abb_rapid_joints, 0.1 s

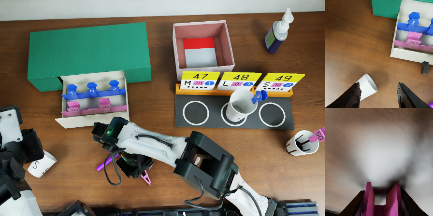R joints 62 132 100 -75 -10 22, 146 88 17, -29 -16 -94, 62 -79 -6, 32. L joints 37 52 59 -61 14 18, 212 361 241, 60 18 -78, 28 -96 0, 36. Camera 26 38 897, 35 -2 -93, -4 -100 1
T_ROB_R: MoveAbsJ [61.9,131.9,99.9,-75.3,-10.2,22.5], vmax, fine, tool0;
T_ROB_R: g_MoveTo 32.1;
T_ROB_L: MoveAbsJ [37.2,51.6,59.1,-60.5,13.7,18.3], vmax, fine, tool0;
T_ROB_L: g_MoveTo 36.3;

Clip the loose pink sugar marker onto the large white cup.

T_ROB_R: MoveAbsJ [62.4,132.0,99.7,-75.2,-10.5,22.3], vmax, fine, tool0;
T_ROB_R: g_MoveTo 19.8;
T_ROB_L: g_MoveTo 37.4;
